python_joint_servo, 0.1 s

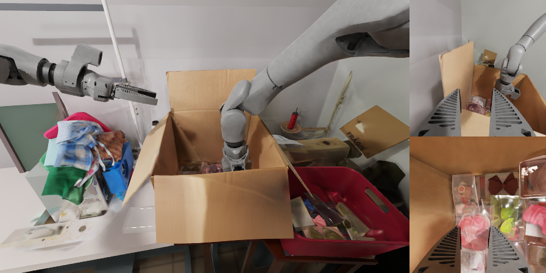R joints 74 -4 -150 -91 14 25 43, 491 -106 120, 7 -17 -98, 4 99 -16, 61. L joints -55 82 98 -89 -74 18 -70, 564 198 470, 26 -90 -35, -95 -30 7, 68. Base. Camera 49 27 653, 84 0 -54, 0 -100 -1
right.servo_j([1.290, -0.062, -2.627, -1.595, 0.244, 0.434, 0.757])
right.gripper.move(0.061)
left.servo_j([-0.952, 1.423, 1.713, -1.549, -1.290, 0.308, -1.221])
left.gripper.move(0.068)
base.move(0.000, 0.000, 0.000)

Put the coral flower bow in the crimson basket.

right.servo_j([1.304, -0.067, -2.621, -1.593, 0.255, 0.456, 0.767])
right.gripper.move(0.057)
